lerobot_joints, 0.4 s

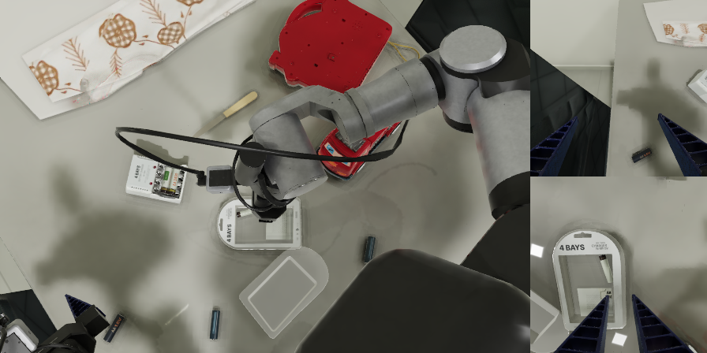R joints -56 -56 61 -112 -62 77 -65, 343 -163 52, 14 12 -98, 66 -75 0, 31. L joints -8 9 7 -137 14 84 93, 441 224 189, 80 -10 -59, -15 -99 -3, 103. Camera 168 32 1081, 18 -21 -96, -75 -66 0
{"right_j1.pos": -55.9, "right_j2.pos": -56.2, "right_j3.pos": 60.8, "right_j4.pos": -111.6, "right_j5.pos": -62.4, "right_j6.pos": 77.1, "right_j7.pos": -64.9, "right_grip.pos": 30, "left_j1.pos": -8.5, "left_j2.pos": 9.5, "left_j3.pos": 7.1, "left_j4.pos": -137.4, "left_j5.pos": 13.7, "left_j6.pos": 84.0, "left_j7.pos": 92.7, "left_grip.pos": 100}

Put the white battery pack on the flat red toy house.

{"right_j1.pos": -55.0, "right_j2.pos": -55.2, "right_j3.pos": 61.8, "right_j4.pos": -110.1, "right_j5.pos": -60.9, "right_j6.pos": 75.8, "right_j7.pos": -65.4, "right_grip.pos": 29, "left_j1.pos": -8.5, "left_j2.pos": 9.5, "left_j3.pos": 7.1, "left_j4.pos": -137.4, "left_j5.pos": 13.7, "left_j6.pos": 84.0, "left_j7.pos": 92.7, "left_grip.pos": 100}
